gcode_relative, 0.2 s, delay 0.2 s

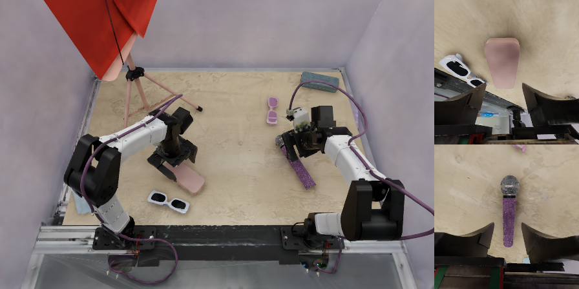R 282 -278 88, 43 21 -88, 43 -90 -1, 70. L 224 126 68, -3 1 -100, 78 -62 -4, 87. Camera -165 8 944, 49 0 -87, 0 -100 0

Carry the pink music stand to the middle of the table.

T1 G91 G1 X0.7 Y0.0 Z0.6 A0.1 B-0.2 C-0.1 S70.0
T2 G91 G1 X0.3 Y0.2 Z0.5 A0.0 B0.0 C0.0 S88.0
